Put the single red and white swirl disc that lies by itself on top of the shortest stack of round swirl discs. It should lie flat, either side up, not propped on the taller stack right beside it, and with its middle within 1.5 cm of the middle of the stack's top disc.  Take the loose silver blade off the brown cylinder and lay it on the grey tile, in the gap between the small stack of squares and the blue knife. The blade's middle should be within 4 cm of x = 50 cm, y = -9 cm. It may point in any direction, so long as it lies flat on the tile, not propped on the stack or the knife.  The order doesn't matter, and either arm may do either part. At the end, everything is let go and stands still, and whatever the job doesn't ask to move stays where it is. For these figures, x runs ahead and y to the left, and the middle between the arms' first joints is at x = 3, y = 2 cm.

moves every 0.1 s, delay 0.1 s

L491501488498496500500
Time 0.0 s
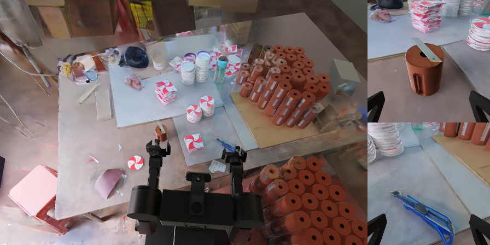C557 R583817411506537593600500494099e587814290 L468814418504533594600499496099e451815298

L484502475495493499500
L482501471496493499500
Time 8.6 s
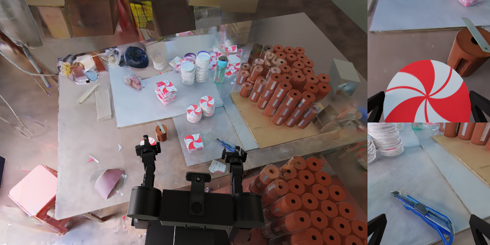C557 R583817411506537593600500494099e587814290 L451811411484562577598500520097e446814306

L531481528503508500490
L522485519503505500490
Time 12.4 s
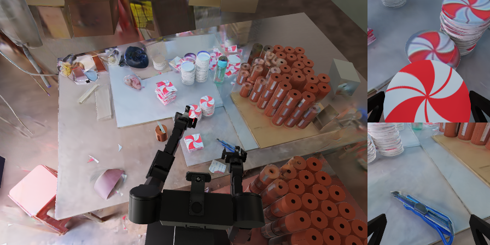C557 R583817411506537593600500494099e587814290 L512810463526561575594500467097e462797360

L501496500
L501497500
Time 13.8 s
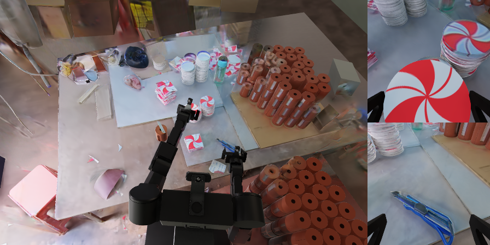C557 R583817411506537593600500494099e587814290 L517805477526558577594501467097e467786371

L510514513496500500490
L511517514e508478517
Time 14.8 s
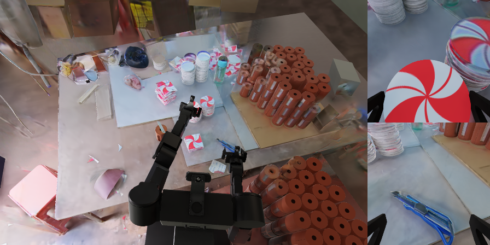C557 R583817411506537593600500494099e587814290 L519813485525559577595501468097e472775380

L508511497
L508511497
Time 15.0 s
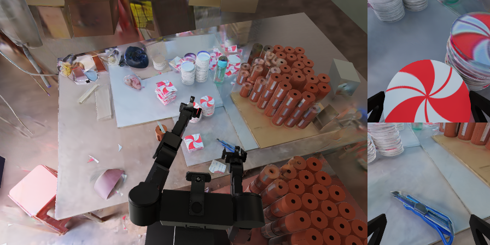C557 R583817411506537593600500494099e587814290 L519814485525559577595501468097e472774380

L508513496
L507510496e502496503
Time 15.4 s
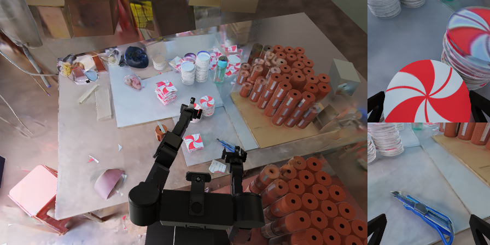C557 R583817411506537593600500494099e587814290 L522817484527560575594499466097e473773380

L499503500
L499503500
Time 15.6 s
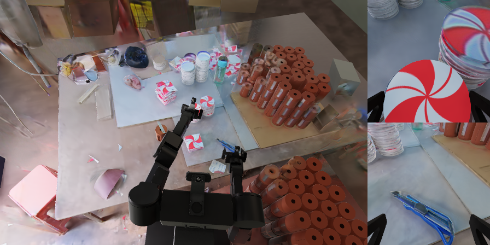C557 R583817411506537593600500494099e587814290 L522816484527559576594499467097e473773381

L499505499
L500504499
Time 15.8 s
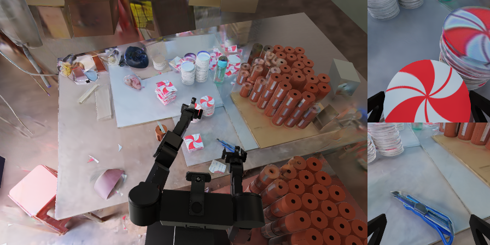C557 R583817411506537593600500494099e587814290 L522817484527560576594500467097e473773381

L501502499
hold
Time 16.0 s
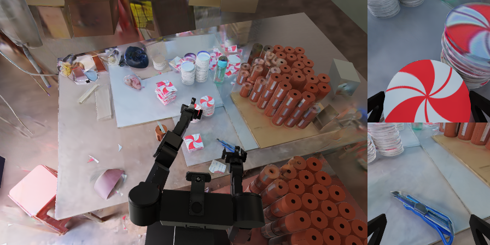C557 R583817411506537593600500494099e587814290 L521817484526560576594500467097e473773381

hold
hold
L501500500500500500514
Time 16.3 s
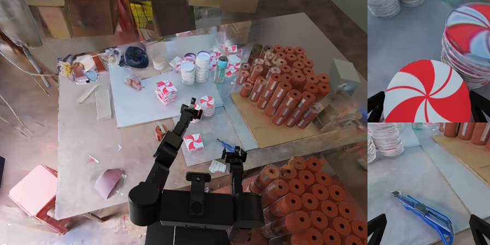C557 R583817411506537593600500494099e587814290 L521817484526560576594500467097e473773381

hold
hold
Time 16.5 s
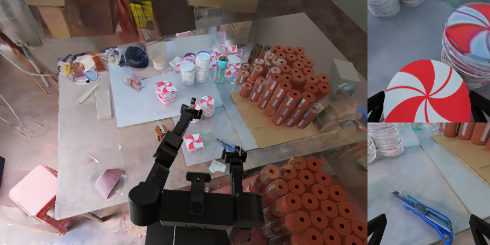C557 R583817411506537593600500494099e587814290 L521817484526560576594500467099e473773381

hold
hold
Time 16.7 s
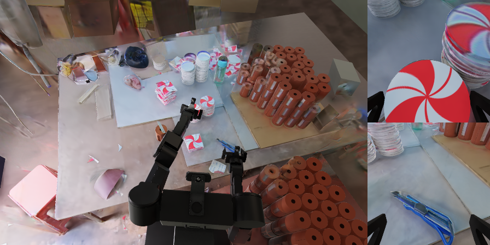C557 R583817411506537593600500494099e587814290 L521818484526560575594500467099e473773381

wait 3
L501496502503500499500
L502492505506500498500
L503491505506501497500
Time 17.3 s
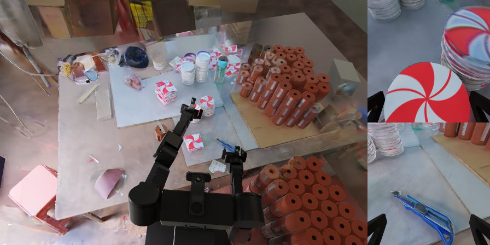C557 R583817411506537593600500494099e587814290 L522816485527556578594500467099e473773381

L503491505506501498500
L501492505505500498500
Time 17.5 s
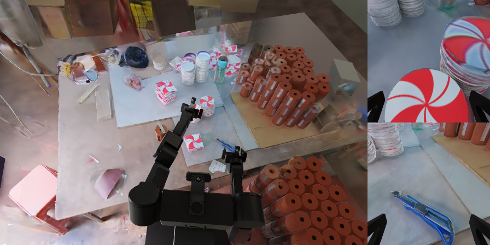C557 R583817411506537593600500494099e587814290 L523814486528552581594500467099e473773381

L500493504504500498500
L494483488
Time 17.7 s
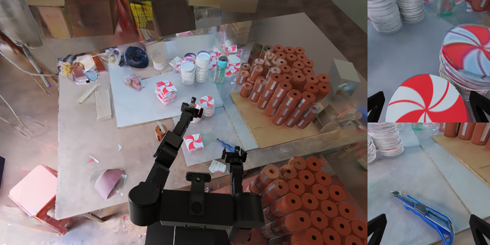C557 R583817411506537593600500494099e587814290 L523813487529549582594500467099e473774380

L487471474
L480468469503496498500
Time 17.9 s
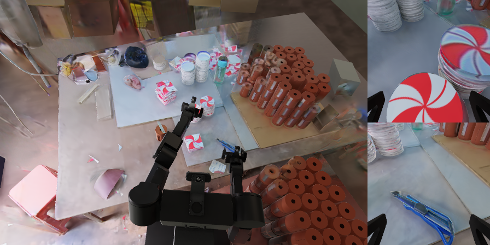C557 R583817411506537593600500494099e587814290 L522809482529552580594500466099e469779377

L473476470501490498500
L484480477501492498500e483517484
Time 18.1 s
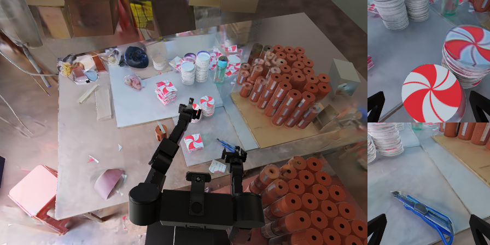C557 R583817411506537593600500494099e587814290 L515806477522554582597499475099e465785372

L484482478500492498500e485512487
L475490474496490500500
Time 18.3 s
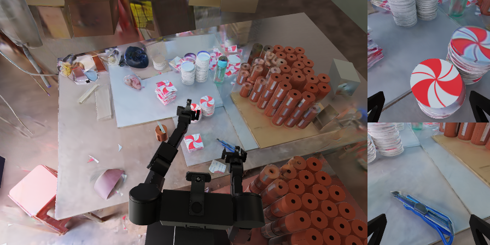C557 R583817411506537593600500494099e587814290 L513803473517555582598498481099e463788369

L478492477498491499500
L477497477497491499500
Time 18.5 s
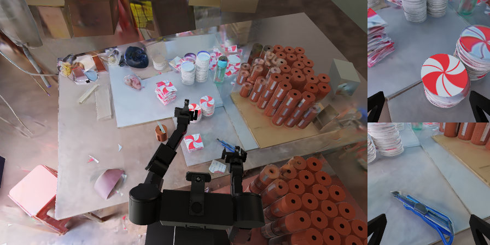C557 R583817411506537593600500494099e587814290 L509801468511557582599497488099e461790367

L471497476495489499500
L473495480497491499500
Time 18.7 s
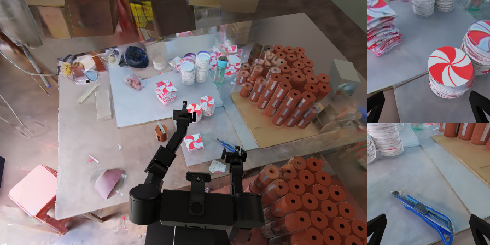C557 R583817411506537593600500494099e587814290 L504801464505561579600497497099e460792365

L472497480497490499500
L469499477496488499500
